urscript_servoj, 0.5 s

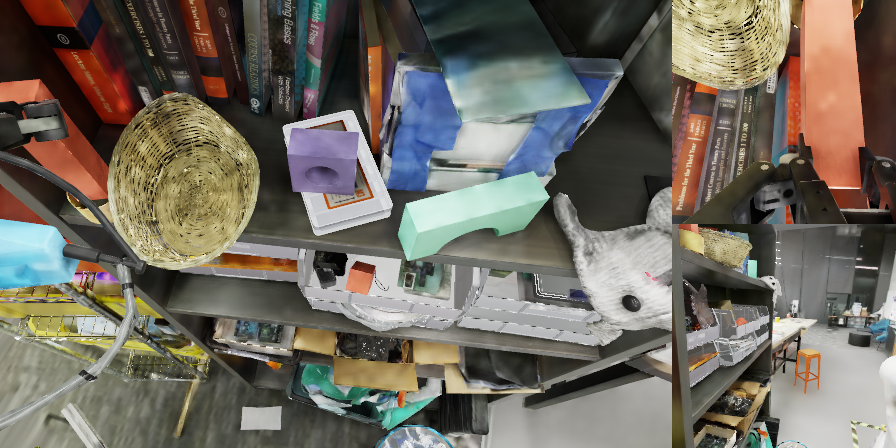R joints 37 -25 -10 -95 15 119 -23, 469 278 543, 52 57 -64, -74 67 0, 31. Camera 437 -122 858, 36 29 -89, 64 -77 0
servoj([0.6537, -0.4320, -0.1811, -1.6548, 0.2610, 2.0845, -0.4101])
rq_move(165)

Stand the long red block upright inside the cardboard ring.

servoj([0.6528, -0.4639, -0.1762, -1.7310, 0.2586, 2.1301, -0.4219])
rq_move(255)
